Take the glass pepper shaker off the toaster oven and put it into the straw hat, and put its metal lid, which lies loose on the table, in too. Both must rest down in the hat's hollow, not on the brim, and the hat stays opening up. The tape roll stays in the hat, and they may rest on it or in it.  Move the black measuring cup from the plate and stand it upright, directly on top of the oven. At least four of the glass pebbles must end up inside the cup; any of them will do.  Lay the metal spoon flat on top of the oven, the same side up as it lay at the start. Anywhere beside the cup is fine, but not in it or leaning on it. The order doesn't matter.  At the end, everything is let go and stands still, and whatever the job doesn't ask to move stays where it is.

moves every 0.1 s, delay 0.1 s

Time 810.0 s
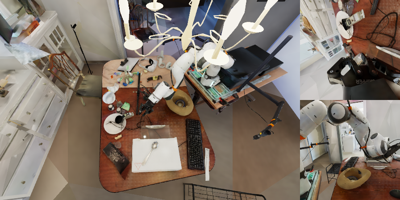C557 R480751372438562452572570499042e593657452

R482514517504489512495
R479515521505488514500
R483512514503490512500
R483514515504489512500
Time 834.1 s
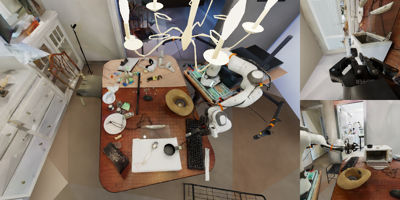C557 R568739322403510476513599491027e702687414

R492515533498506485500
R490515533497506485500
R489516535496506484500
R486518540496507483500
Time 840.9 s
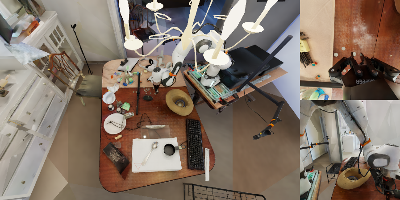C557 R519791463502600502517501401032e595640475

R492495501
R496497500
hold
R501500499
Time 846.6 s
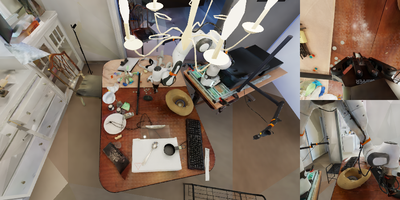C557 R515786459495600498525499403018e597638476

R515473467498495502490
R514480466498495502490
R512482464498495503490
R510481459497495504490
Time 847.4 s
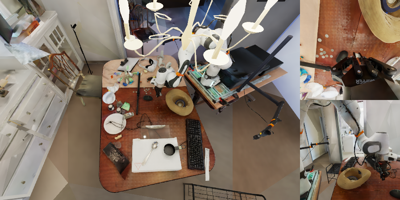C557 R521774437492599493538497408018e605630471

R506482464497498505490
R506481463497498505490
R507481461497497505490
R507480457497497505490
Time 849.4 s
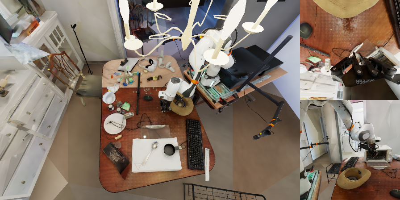C557 R531753380480596478562495421018e615626456

R500487460498497504490
R500488458498497503490
R500489457499496503490
R499487453499496504490
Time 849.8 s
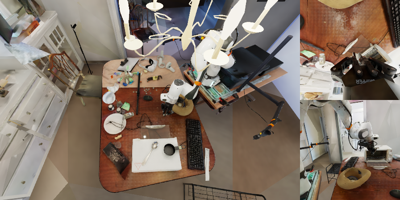C557 R533749369478594475566495425018e616626453

R498490460499497503490
R499489458498497503490
R498489457498496504490
R499487453498496504490
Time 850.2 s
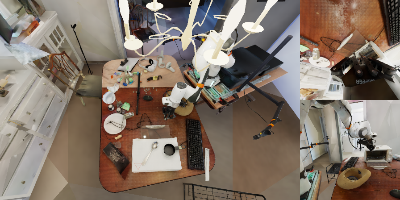C557 R534745357477593472570496429018e617628450

R498490460499497503490
R499489458499497503490
R499488456498496504490
R499487451498496504490
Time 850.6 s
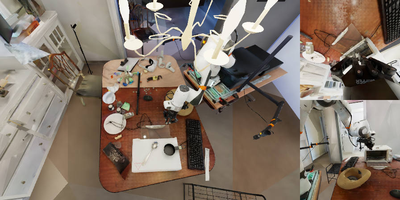C557 R536741346476592469574497433018e617630446

R498490459498497503490
R498490457498497503490
R498489456498496504490
R498487451498496504490
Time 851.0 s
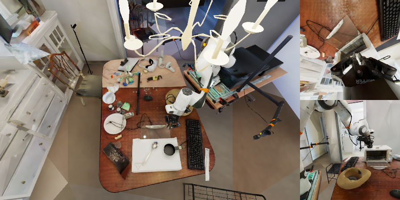C557 R538737335475591466578498437018e617632443

R498490458498497503490
R498489457498497503490
R498489455498496504490
R498487451498496505490
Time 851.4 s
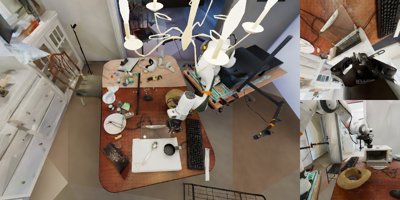C557 R539733323474589463581499441018e617636438

R497490458498496504490
R496495456498496504490
R494499453498496504490
R492501461499497503490
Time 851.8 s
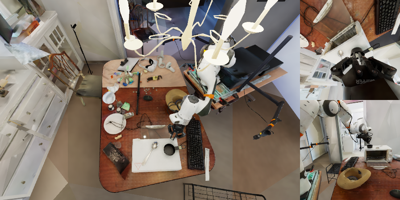C557 R541729312474588460583500445018e617641434

R488512465499498503490
R485520471
R482524476
R482524479
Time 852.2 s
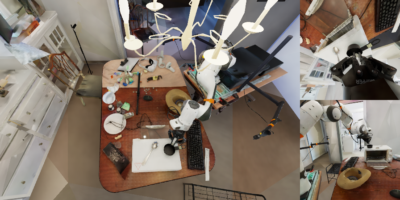C557 R541733303474587459585500447018e616650428

R484518483
R486513485
R487510487
R488508489
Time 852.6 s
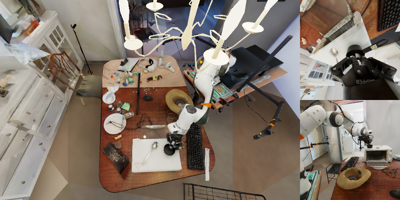C557 R539738300474587458585500447018e614657425

R489508491
R489508492
R489509492
R490508493
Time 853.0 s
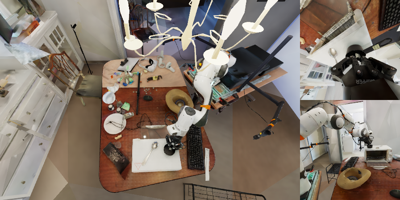C557 R538741298474587458585500447018e614661424

R490506494
R491503496
R492501497
R492500498
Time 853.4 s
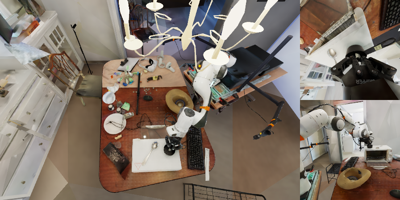C557 R537742297474587458585500447018e614664423

R493500498
R494501499
R496501499
R498501499
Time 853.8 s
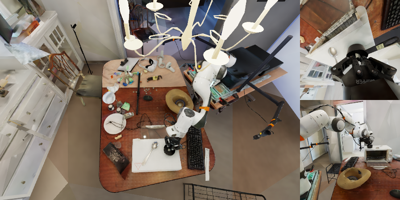C557 R535742296473587458585502448018e613665423

hold
hold
hold
hold
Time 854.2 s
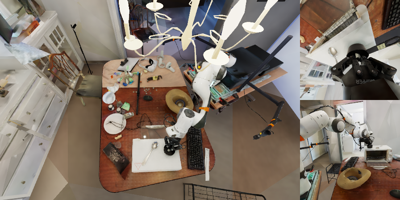C557 R535743296472587458585502447018e613666422

hold
hold
R500500501500500500514
R501500501500500500510
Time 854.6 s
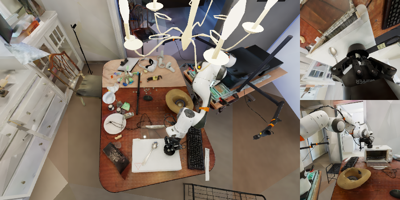C557 R535743296472587458585502447018e613666422

R501500501500500500510
hold
hold
hold
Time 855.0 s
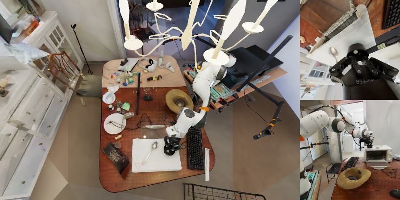C557 R535743296472587459585502447027e613666422

hold
hold
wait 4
R503489506
R506478511
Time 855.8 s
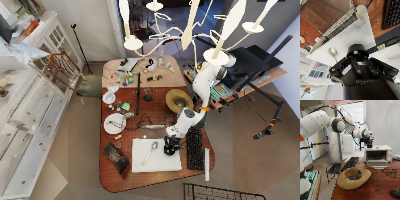C557 R535743296472587459585502447027e614665423

R511463519501502499500
R515452527502504497500
R513461539503506496500
R511475549503506495500
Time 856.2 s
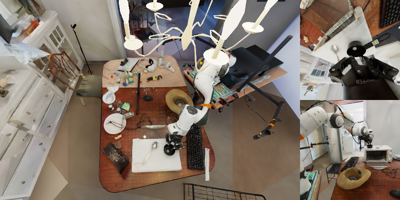C557 R537734298471586459583502445027e615657425

R508495557504506494500
R505508559504507494500
R504514556502507494500
R505511541501505495500
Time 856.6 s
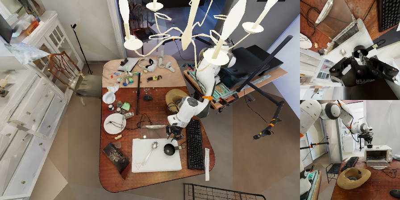C557 R536730313471589465579501439027e616644432

R506509538500504495500
R506507538500505495500
R505507541500505495500
R504504534499504496500
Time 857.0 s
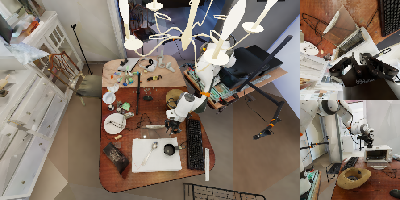C557 R536735326472591469575500434027e616638438

R504504535499505496500
R504505536499505496500
R503507540499506496500
R503504531499504496500
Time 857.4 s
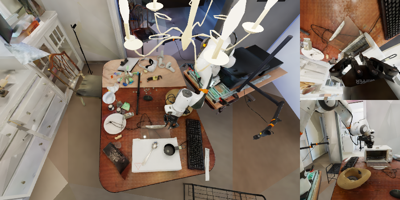C557 R535738339473592472571499430027e617633442

R503504532499504496500
R502504533499505496500
R502506537499505496500
R502504529499504497500
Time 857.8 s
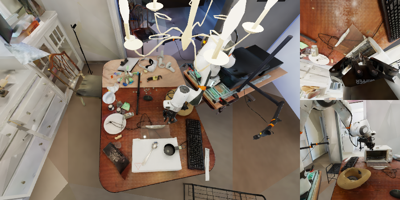C557 R534742351475594475567498425027e617629447

R501504530499504497500
R501504531499504496500
R500505535499505496500
R500503527499504497500
